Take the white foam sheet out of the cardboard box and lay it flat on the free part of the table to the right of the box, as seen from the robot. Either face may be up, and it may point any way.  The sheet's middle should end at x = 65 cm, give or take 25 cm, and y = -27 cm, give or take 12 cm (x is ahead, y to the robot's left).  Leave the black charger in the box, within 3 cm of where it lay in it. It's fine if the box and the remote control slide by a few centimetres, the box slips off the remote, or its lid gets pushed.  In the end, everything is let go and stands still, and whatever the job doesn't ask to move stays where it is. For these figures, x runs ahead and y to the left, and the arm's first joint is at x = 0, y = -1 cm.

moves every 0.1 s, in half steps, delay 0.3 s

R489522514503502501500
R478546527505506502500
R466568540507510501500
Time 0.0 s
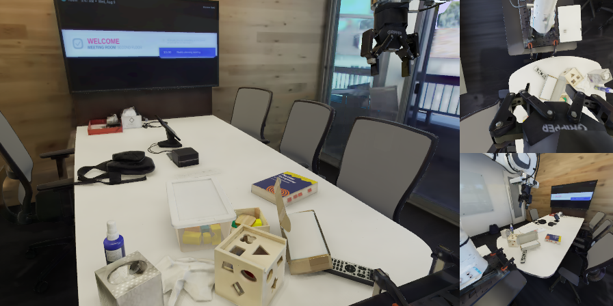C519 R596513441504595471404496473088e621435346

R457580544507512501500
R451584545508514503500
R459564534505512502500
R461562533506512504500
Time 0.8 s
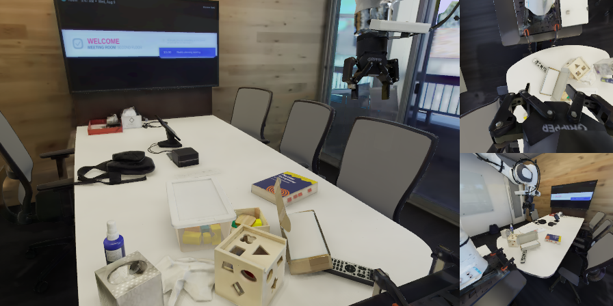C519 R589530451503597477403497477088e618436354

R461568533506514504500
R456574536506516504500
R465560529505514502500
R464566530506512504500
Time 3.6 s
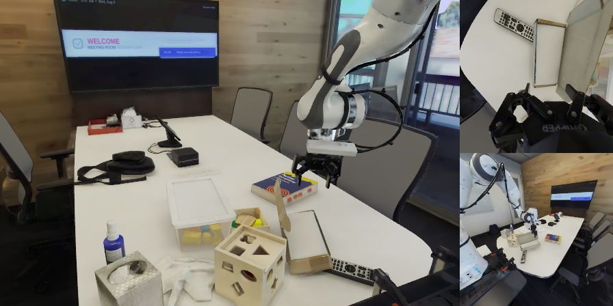C519 R566604476494600500400494504088e597460395

R482544518502506504500
R483534515502506504500
R485530514
R486526512
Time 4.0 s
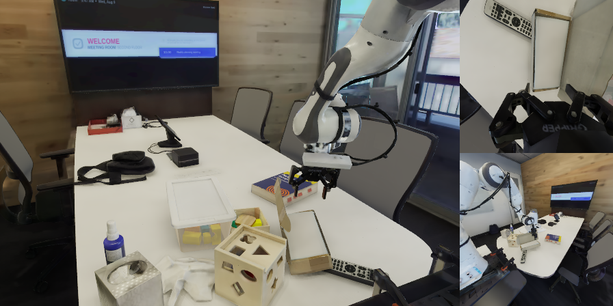C519 R564614477495600500400495504088e594466400

R488524511
R488522511
R488520513
R490520512
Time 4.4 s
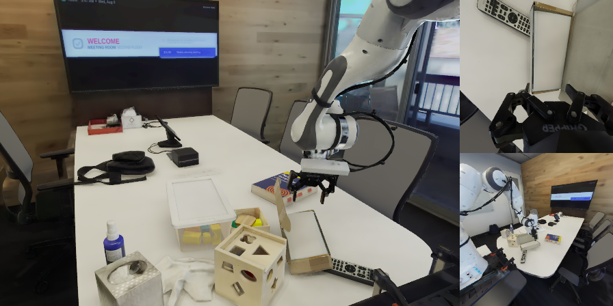C519 R563618477495600500400495505088e593469402

R490514512
R489510510
R489504510
R489502510
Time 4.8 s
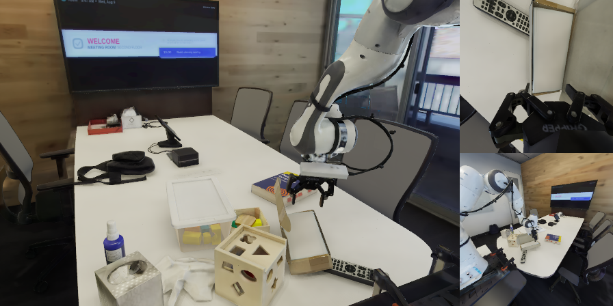C519 R563621478495600500400495505088e593471404

R493500508
R496502506
hold
hold
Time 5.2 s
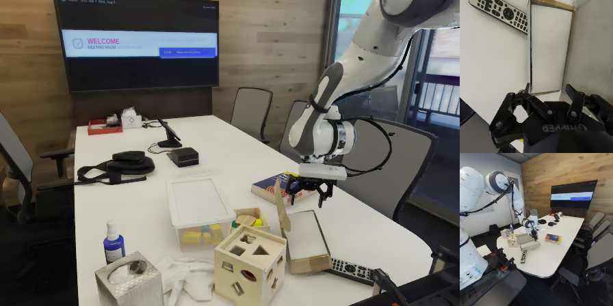C519 R562622478494600501400494506088e592472404

hold
hold
hold
hold
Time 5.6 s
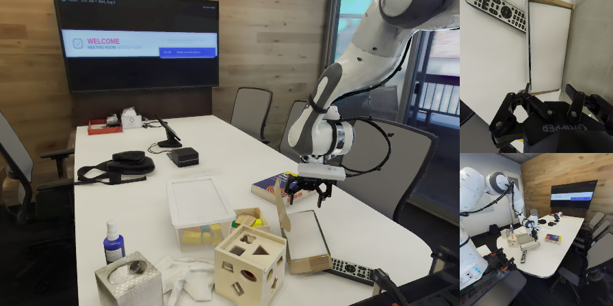C519 R562622479493600501400493507088e592473405

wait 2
R500524504499500498500
R498548510500500496500
R497564511
R496570509
R495560507
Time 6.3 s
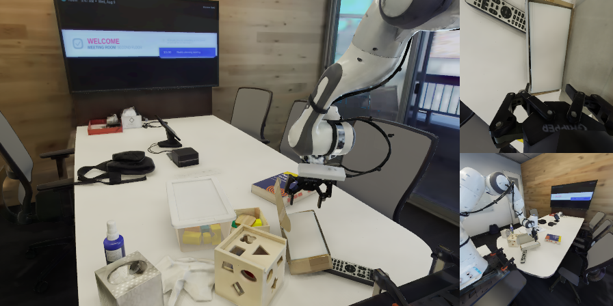C519 R562623479493600501400493507088e593473405

R495546507
R492530506
R490518507
R488510506
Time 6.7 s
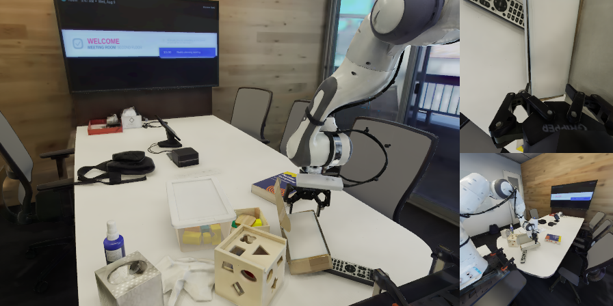C519 R562631479494600500400494508088e591479408

R485506505
R483504502
R482504500
R484502499
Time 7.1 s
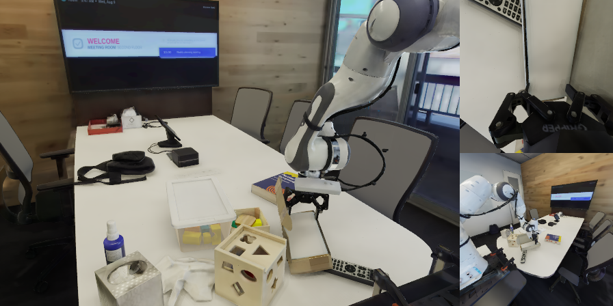C519 R561635480494600500401494508088e590482410

R485500501
R489494501
R494488501
R502488499
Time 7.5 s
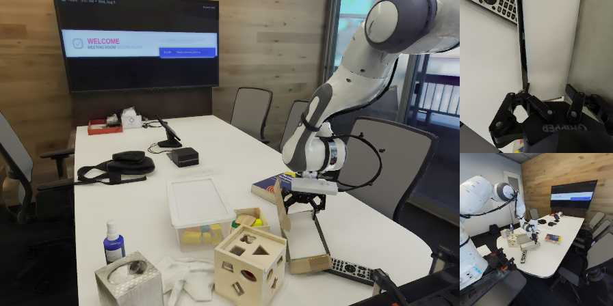C519 R558635480494600501401493508088e589483409

R508486498
R514484497
R521482496
R522480495
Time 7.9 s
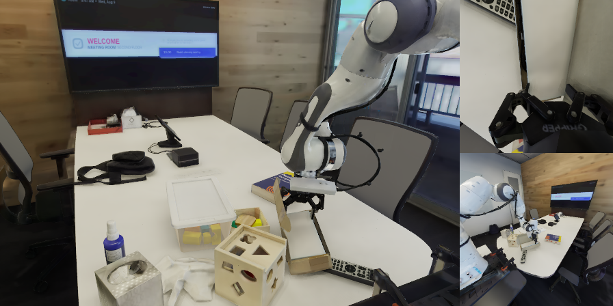C519 R557635481493600501401493508088e589483409

R521480494
R519480493
R517482489498496496500
R514484488496496497500
R513484486496496497500
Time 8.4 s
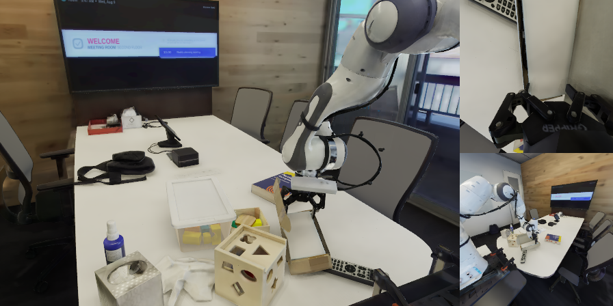C519 R558634482494600502401493508088e589483409

R513484486495496496500
R513486486496496497500
R511488490498494496500
R507492492
R504498494
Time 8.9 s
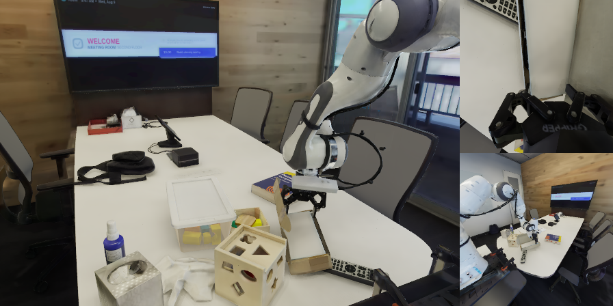C519 R559634482494600501401494509088e590482409

hold
hold
R499504503
R497504504
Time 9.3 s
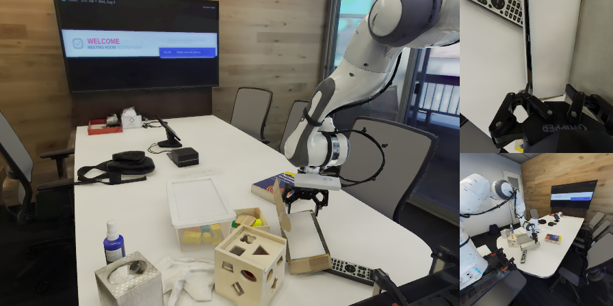C519 R560632480494600500400494507088e590480408

R498502505
R500504504
R500504504
R498504505
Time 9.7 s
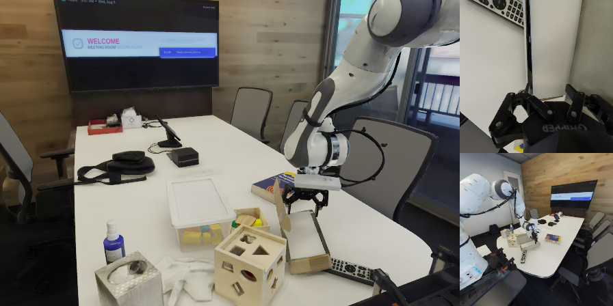C519 R560632480495600500400495506088e590480408

R497504504
R497504504
R497504504
R497504504
R497504504
R497504504
R497502504
R497502504
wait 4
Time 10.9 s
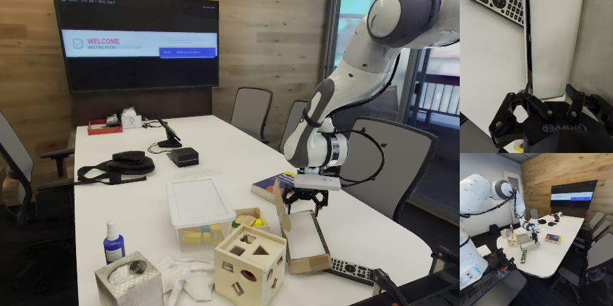C519 R561632480495600500400495506088e589480408

hold
R497512499
R497524499
R496532500
R494536501
R488532504501502506500
R484528504503502510500
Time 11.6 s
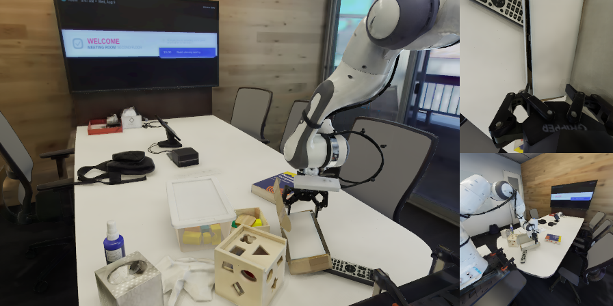C519 R560633480495600500400495506088e589481408

R482524505502502517500
R487522505501502524500
R488512506502500535500
R487502505502500544500
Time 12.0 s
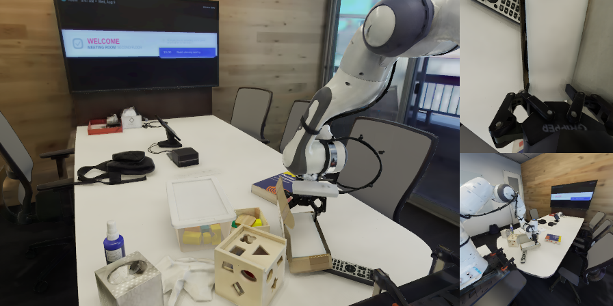C519 R559637480495600500400495506088e589485410

R484490504505500549500
R485480501504500552500
R481470498507498553500
R480464497508498554500
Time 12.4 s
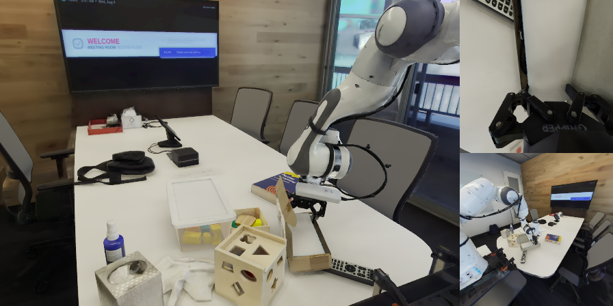C519 R557640481483599501402483507088e597487414

R480460497508500554500
R482458496508500554500
R491454496509500556490
R497452495509500556490
